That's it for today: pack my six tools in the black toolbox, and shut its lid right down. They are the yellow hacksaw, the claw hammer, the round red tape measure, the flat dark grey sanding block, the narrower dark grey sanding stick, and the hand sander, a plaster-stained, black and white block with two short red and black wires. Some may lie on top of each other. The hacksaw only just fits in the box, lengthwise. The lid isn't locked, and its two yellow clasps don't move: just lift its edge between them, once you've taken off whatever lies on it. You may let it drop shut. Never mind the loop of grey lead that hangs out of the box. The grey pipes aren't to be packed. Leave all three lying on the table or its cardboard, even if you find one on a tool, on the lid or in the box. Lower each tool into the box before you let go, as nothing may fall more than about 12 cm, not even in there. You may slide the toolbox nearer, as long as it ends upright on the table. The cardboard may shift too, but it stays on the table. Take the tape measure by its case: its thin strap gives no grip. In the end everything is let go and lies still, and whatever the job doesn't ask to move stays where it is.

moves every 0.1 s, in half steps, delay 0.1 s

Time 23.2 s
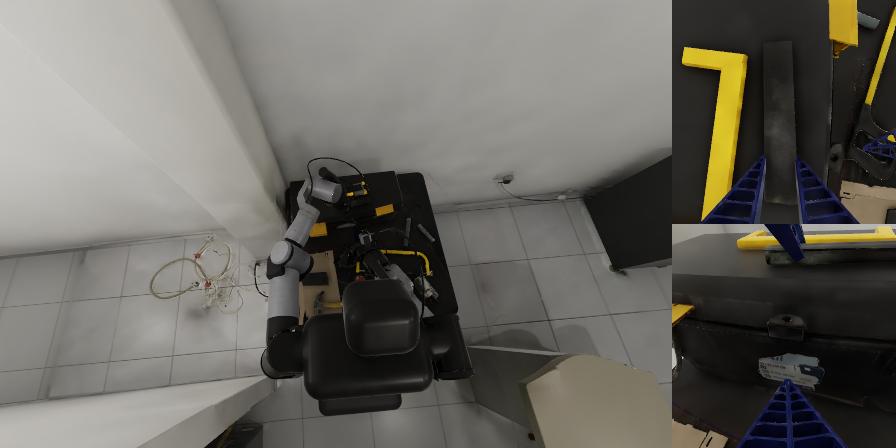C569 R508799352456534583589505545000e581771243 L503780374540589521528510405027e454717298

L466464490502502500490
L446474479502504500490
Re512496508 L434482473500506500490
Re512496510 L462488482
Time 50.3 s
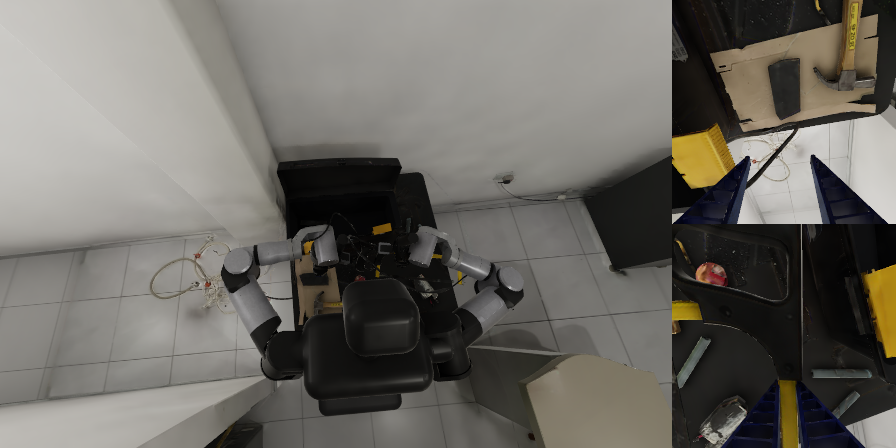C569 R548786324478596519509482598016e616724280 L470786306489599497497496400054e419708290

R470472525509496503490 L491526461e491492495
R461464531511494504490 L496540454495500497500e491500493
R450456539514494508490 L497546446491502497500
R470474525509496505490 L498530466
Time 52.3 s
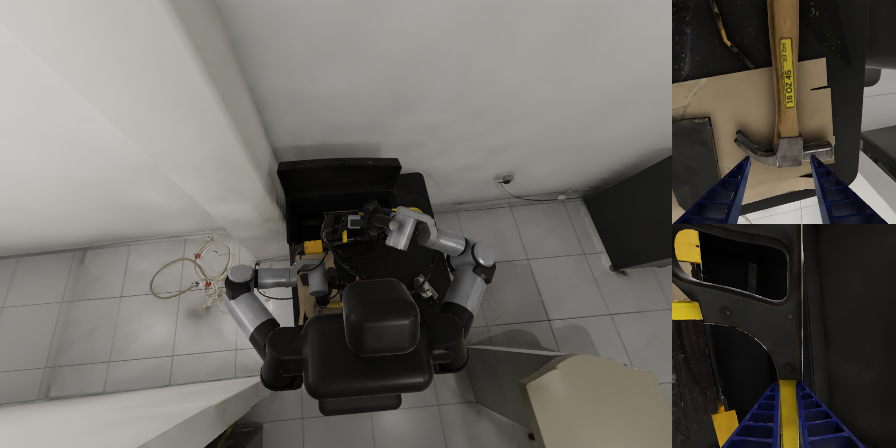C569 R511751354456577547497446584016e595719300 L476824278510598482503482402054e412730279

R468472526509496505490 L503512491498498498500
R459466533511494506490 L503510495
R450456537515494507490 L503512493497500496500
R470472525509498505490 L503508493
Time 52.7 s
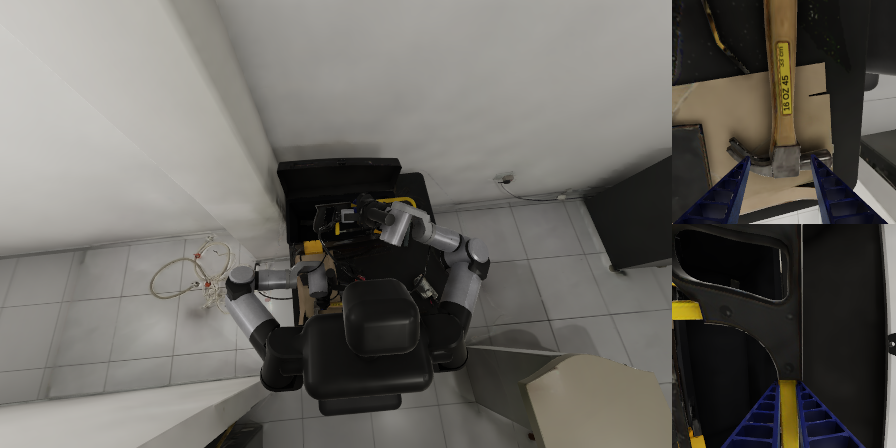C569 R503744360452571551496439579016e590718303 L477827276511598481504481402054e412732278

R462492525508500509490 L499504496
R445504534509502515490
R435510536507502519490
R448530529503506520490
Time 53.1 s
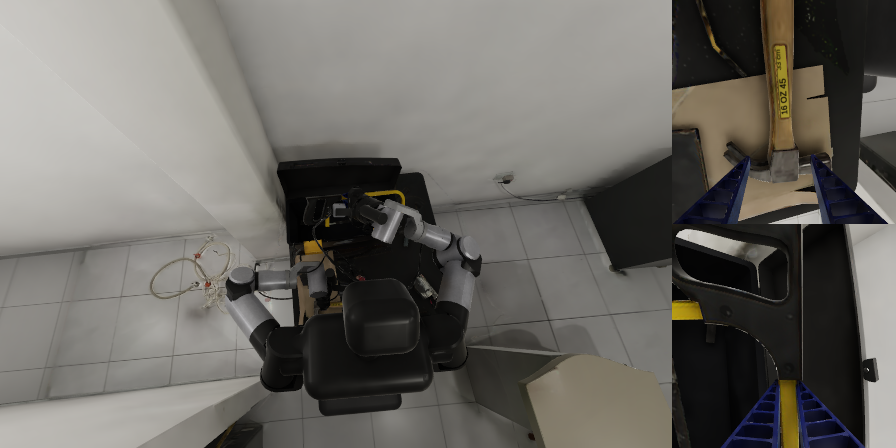C569 R493742366446563556501434575016e585721304 L477827276512597481504480402054e412733278

R457550522501508518490
R458562515499508516490
R471540509498506513490e478544488
R481544505497504509490e481542485
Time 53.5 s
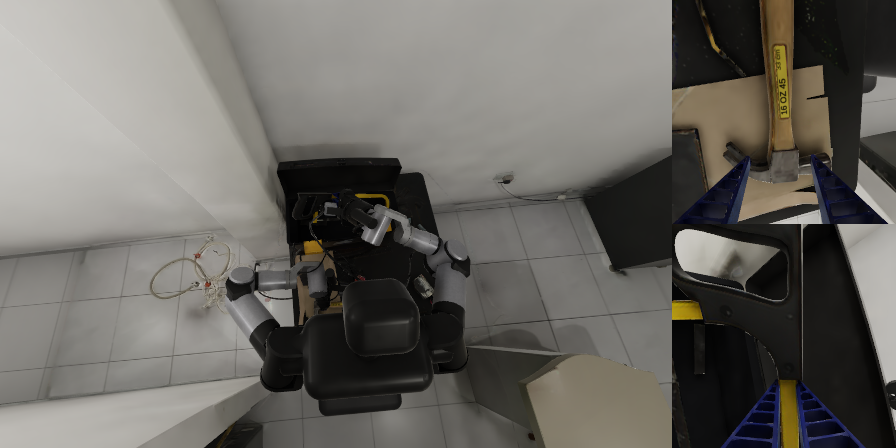C569 R485751371442555560513434574016e579730302 L477827276512597481504480402054e412733278

R480554512499506508490
R477572508497506507490
R484548503497504505490
R490548504498502500490
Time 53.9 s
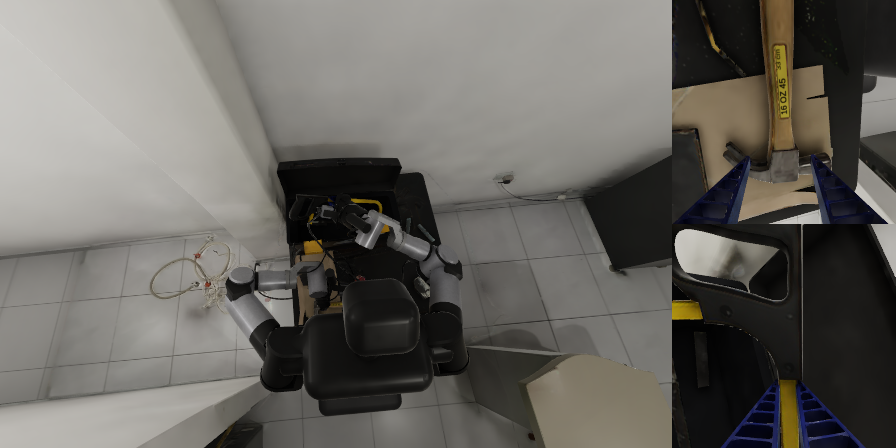C569 R481762372442553561519436574016e576738299 L477827276512597481504480402054e412733278

R491558508499500496490
R492578503497498494490
R494550503
R498550502499498492490
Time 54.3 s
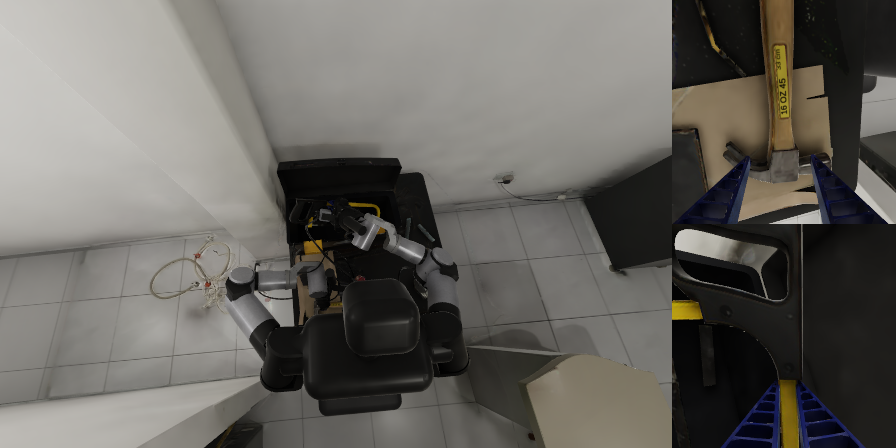C569 R479774373443555561518436575016e573742297 L477827276512597481504480402054e412733278

R499560504498496488490
R502574502498496486490
R500546502499498492490
R500546500499498492490
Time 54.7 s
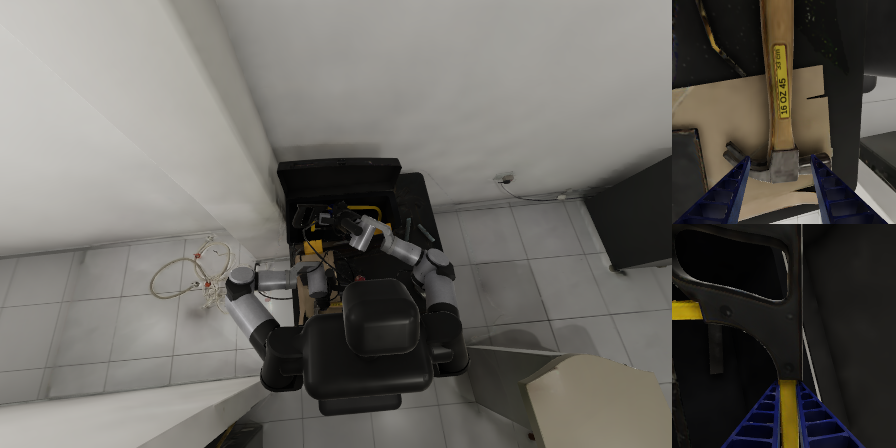C569 R480786374447561559512436576016e570743297 L477827276512597481504480402054e412733278

R498558502500496488490
R500574502500496486490
R501544504501496492490
R496542501498496490490
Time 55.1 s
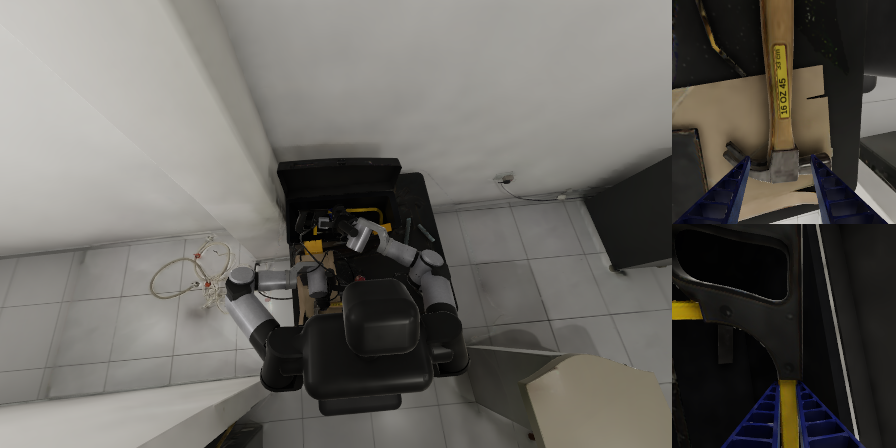C569 R480798374450565557505436577016e567745296 L477827276512597481504480402054e412733278

R492548501498496486490
R491550497498496486490
R494538501500496490490
R494530501501496492490
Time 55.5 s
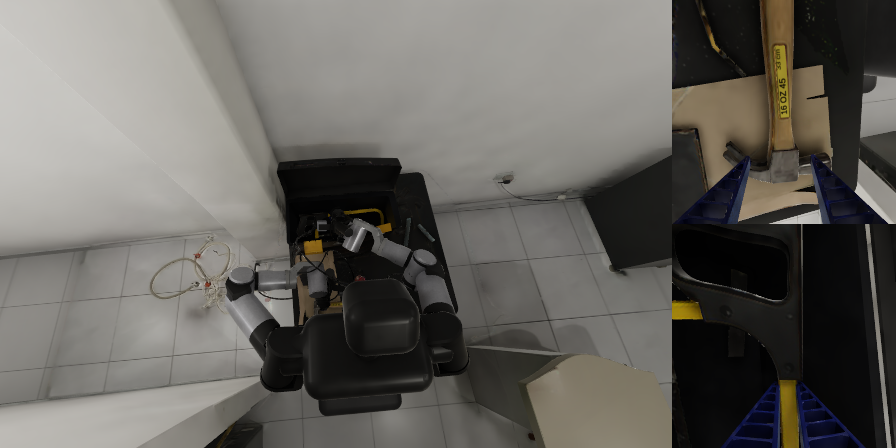C569 R480807374455570555497437578016e561745296 L477827276512597481504480402054e412733278

R494520501501498494490
R492514499499498494490
R492512499499498494490
R492512499501498496490
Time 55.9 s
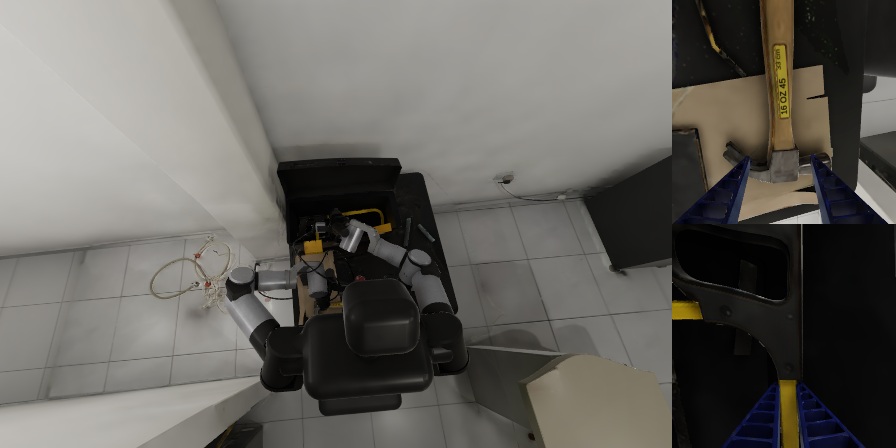C569 R479811374458573554493438578016e557744296 L477827276512597481504480402054e412733278

R494512499501498496490
R494510499499498496490e487486508
R492508499499498496490e485484509
R494508503501496494490
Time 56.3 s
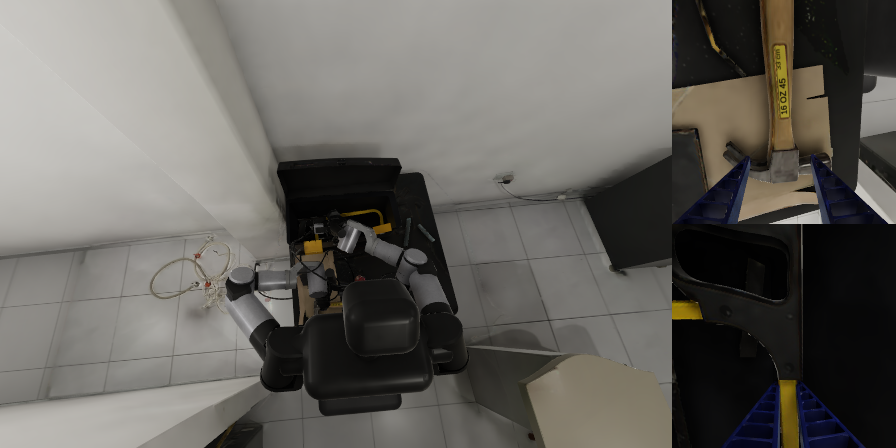C569 R478814374459574553490438578016e554743296 L477827276512597481504480402054e412733278

R496508501
R496502499500500500519
R498498500500500500519
R498498498502500500516
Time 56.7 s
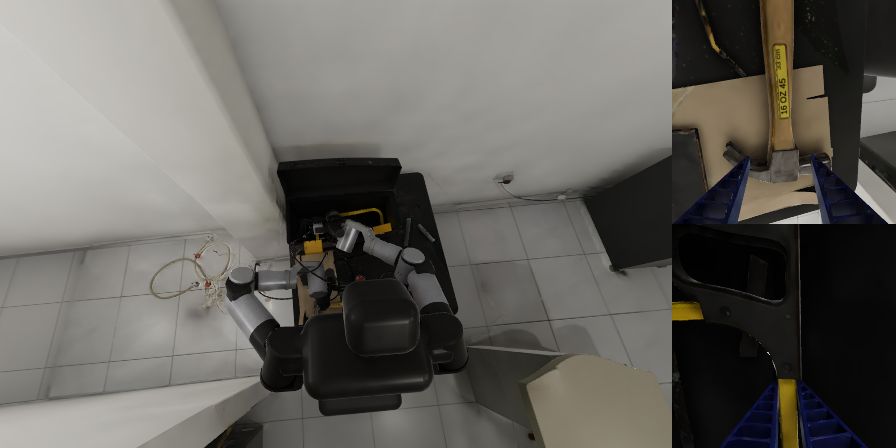C569 R477815374460575553489439578024e553742297 L477827276512597481504480402054e412733278

hold
R499506496
R502504498
hold
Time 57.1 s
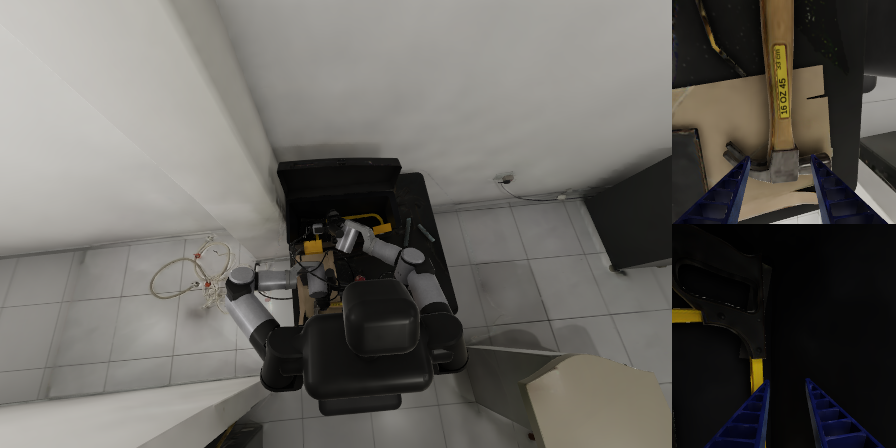C569 R477815374460575554489438578033e552742297 L477827276512597481504480402054e412733278

hold
hold
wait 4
L500504500
L502508498
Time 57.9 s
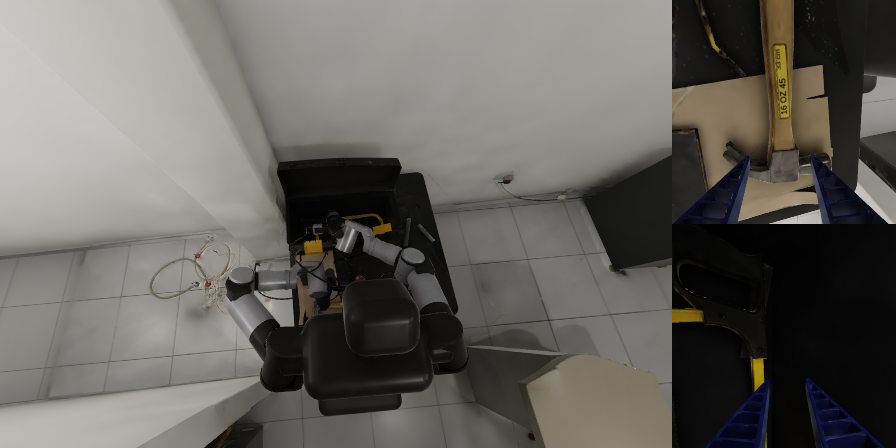C569 R477815374460575554489438578033e553742297 L477827276512597481504480402054e412733278

L503512495
L505512495
L506512497
L506512497
